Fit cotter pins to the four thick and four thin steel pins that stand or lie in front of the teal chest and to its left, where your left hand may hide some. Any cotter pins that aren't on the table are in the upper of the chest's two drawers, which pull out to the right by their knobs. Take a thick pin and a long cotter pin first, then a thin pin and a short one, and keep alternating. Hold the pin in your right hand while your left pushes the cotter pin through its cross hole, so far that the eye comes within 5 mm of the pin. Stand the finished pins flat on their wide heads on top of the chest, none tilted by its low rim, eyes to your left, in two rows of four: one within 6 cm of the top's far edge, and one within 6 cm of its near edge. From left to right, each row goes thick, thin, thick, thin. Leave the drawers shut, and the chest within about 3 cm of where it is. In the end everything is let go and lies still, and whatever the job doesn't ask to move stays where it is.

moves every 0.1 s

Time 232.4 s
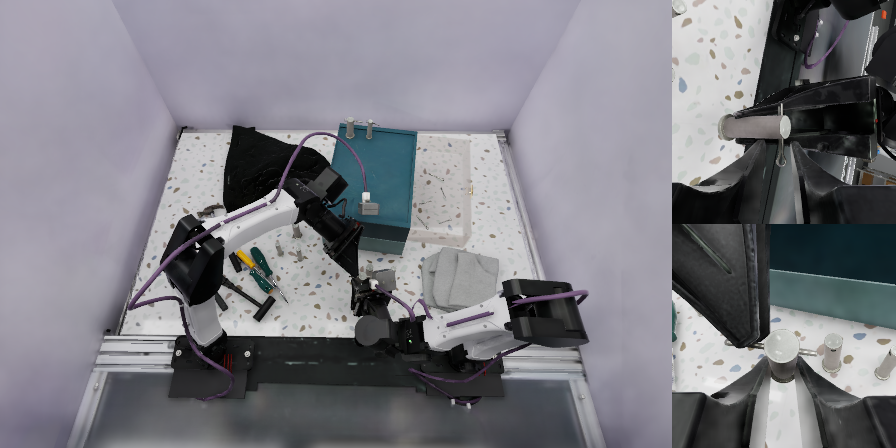C560 R514715338474513596596516524020 L512704337571554456520424438019

L482498492
L482497491498499501500
L482496491
L483496491
L485497491
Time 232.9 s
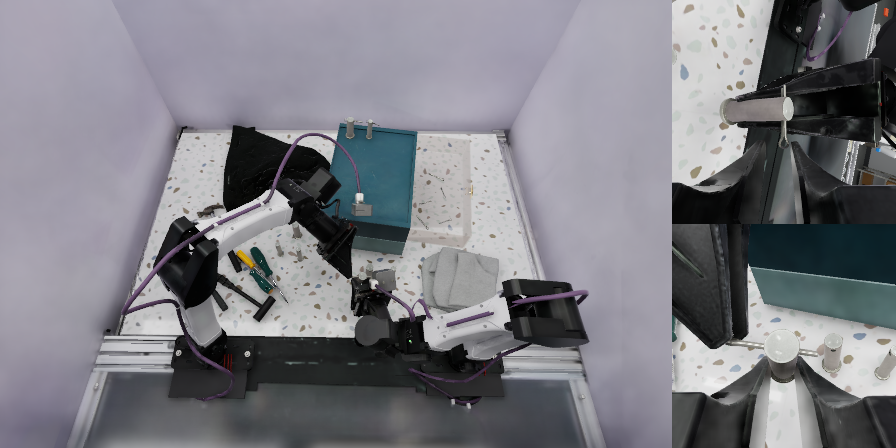C560 R514715338474513596596516524020 L508704336571555456520424438019

L488497492
L490497492
L492497493
L492497493
L492497493
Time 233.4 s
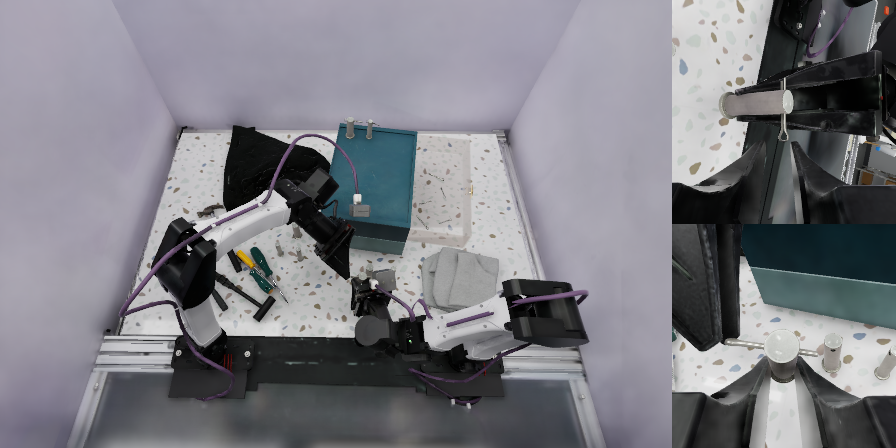C560 R514715338474513596596516524020 L507704336571555456521424438019

L493497494
L496497496
L499499498
hold
hold
